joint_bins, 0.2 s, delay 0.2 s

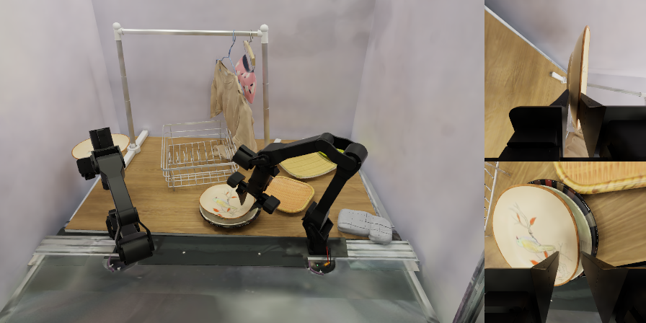R joints 59 73 43 -41 0 90, 135 -78 65, 17 28 -94, -49 -81 -33, 33. L joints 29 19 35 -39 2 -89, 188 401 221, 82 41 -40, 36 18 92, 6. Camera -813 -78 822, 85 2 -52, 2 -100 0

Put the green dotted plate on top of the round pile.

121 109 132 118 128 114 125 128 128 128 128 128 128 0
